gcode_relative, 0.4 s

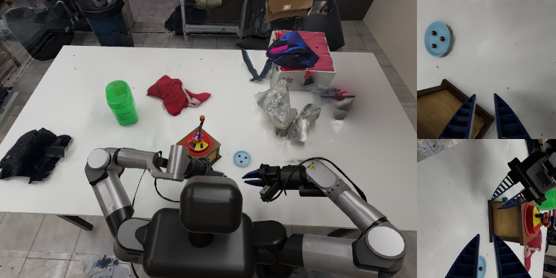R 271 -167 157, 17 79 -59, 46 46 76, 18. L 310 -19 91, 26 -43 -87, -92 17 -36, 24. Camera -130 -32 1051, 55 3 -83, 5 -100 0

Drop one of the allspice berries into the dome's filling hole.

T1 G91 G1 X0.0 Y0.0 Z0.0 A0.0 B0.0 C0.0 S17.7
T2 G91 G1 X10.2 Y-20.2 Z-2.5 A-2.0 B3.5 C7.0 S25.0
